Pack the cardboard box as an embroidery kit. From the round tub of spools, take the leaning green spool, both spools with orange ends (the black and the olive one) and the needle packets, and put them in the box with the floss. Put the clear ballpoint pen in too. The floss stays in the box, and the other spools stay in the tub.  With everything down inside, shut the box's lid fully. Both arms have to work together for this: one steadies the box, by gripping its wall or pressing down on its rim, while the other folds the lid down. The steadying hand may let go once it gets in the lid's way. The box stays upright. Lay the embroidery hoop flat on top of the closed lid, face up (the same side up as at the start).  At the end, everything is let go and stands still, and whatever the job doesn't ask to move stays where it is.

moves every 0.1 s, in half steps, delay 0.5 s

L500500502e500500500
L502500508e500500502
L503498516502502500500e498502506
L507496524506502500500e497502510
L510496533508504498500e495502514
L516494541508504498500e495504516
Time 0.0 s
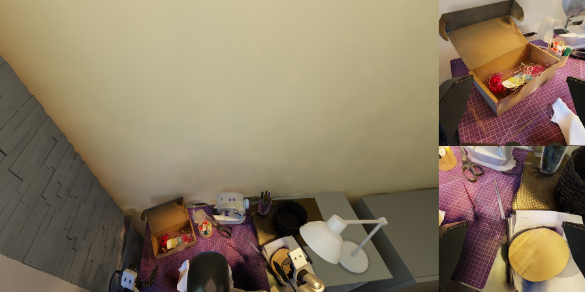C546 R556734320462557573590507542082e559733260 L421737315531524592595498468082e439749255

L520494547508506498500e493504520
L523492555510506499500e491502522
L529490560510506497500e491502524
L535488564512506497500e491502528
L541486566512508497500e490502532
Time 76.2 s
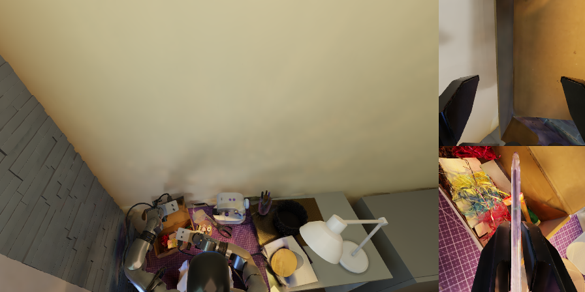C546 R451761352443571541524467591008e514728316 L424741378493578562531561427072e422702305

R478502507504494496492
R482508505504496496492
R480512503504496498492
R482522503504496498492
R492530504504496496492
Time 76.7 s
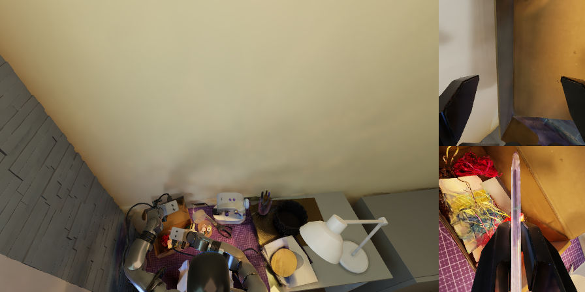C546 R443761353442570540520464591008e508724315 L424741378493578562531561427072e422702305

R496532502504496496492
R496526502504498496492
R498526500
R500530500
R500522502
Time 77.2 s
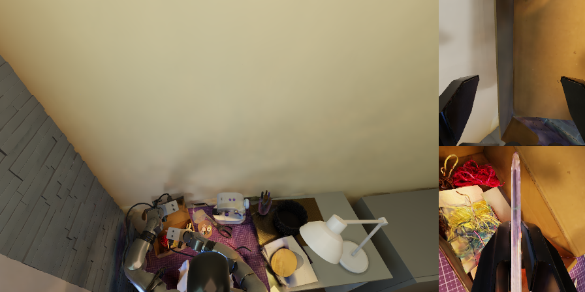C546 R439763354441570540519464592008e502722314 L424741378493578562531561427072e422702305

R500512500
R500502502504498498492
R496498498504496498514
R496498498504496498509
R496500498504496498506
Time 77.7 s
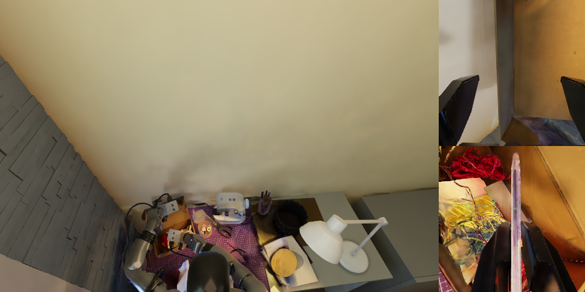C546 R439770354441571539518464592008e499722311 L424741378493578562531561427072e422702305

hold
hold
hold
R504488498
R506476496
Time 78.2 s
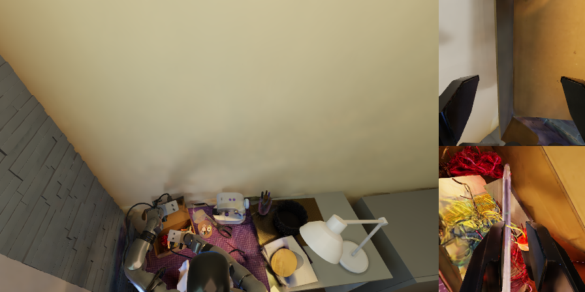C546 R439771355441570540518463591017e498722310 L424741378493578562531561427072e422702305

R504468490
R503466486
R507468488
R504476490
R510480491494502506482
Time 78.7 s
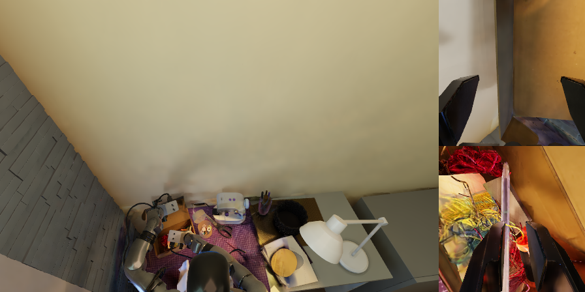C546 R439771355441570540517462591017e498723310 L424741378493578562531561427072e422702305

R518482495492504510482
R524480495489506513495
R524480493489506517500
R524482493489506519500
R524480495489506519500
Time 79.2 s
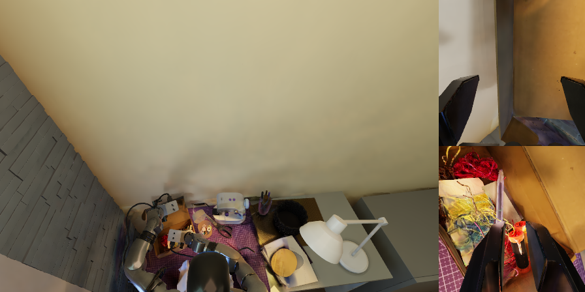C546 R441764353441570541515461591011e505724314 L424741378493578562531561427072e422702305

R516480497491504516500
R518482497491504516500e524520491
R522484497489504517500e529524487
R530482502489508519500
R530478506491508518500
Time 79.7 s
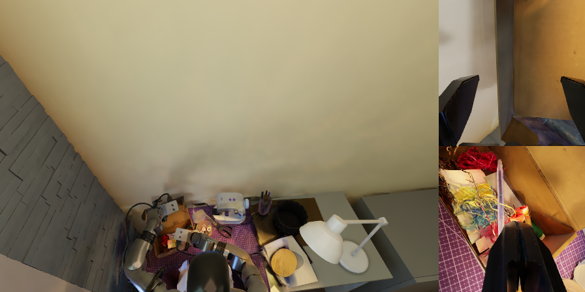C546 R448763352437568538522468592000e514728315 L424741378493578562531561427072e422702305

R520480501493504516500
R518484501493504516500
R520490499491504516500
R518488499491504518500
R516486501493504516500
